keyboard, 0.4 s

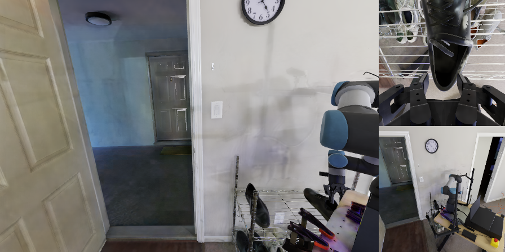R 864 716 755, -12 92 -36, 99 8 -12, 45. Camera 519, -1 27 96, 100 4 0

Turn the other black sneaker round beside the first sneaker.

> a15 f18 s2 j1
